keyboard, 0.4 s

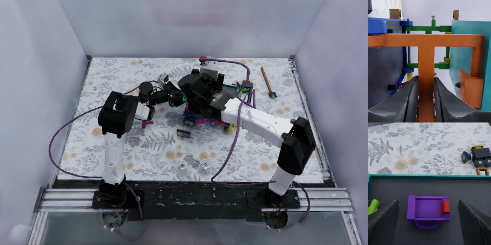R 90 679 571, 28 26 93, 96 -4 -28, 60. L 11 819 613, 95 0 32, 0 -100 0, 14. Camera 937, -1 86 50, 100 1 0

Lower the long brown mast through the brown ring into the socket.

R> d26 r63 w7 k1 q1 x4 L> x14
